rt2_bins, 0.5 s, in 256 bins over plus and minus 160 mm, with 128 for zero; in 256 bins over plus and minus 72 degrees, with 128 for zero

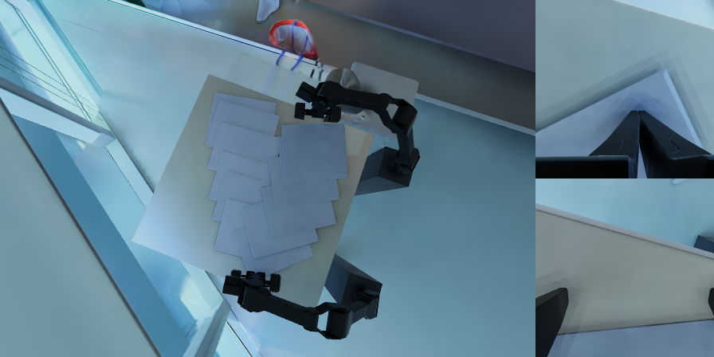R 405 -361 14, 1 0 -100, -97 -23 -1, 86. L 430 340 19, 1 -1 -100, 97 23 1, 0. Camera 470 81 1070, 4 -12 -99, -95 -32 0

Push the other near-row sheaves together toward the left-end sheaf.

0 127 130 128 129 129 128 0 129 126 125 128 128 128 255
